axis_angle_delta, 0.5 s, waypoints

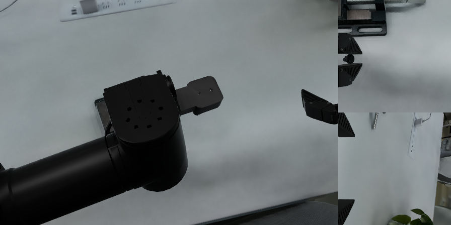R 485 -347 145, 78 21 -59, 27 -96 1, 106. L 441 -24 57, 8 -4 -100, -99 -12 -7, 18. Camera 155 24 780, 46 -10 -88, -22 -98 0

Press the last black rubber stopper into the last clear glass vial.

right position: 0.5 2.8 -0.3; rotation: -0.19 0.19 0.96 3.7; gripper: 8.0
left position: -0.1 0.6 0.9; rotation: -0.51 -0.59 0.63 11.1; gripper: 1.0
